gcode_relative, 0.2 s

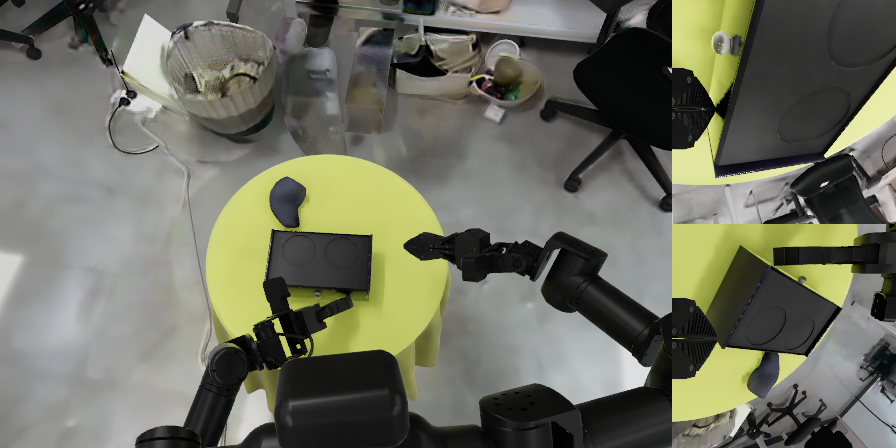R 465 -204 148, 40 76 -52, 80 -1 60, 0. L 386 -50 38, 43 -67 -60, -11 -70 70, 0. Camera -34 -4 1240, 46 -3 -89, -10 -99 -2

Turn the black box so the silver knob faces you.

T1 G91 G1 X-0.2 Y-0.7 Z0.5 A-0.3 B0.1 C-0.4 S0.0
T2 G91 G1 X5.6 Y-3.1 Z-0.4
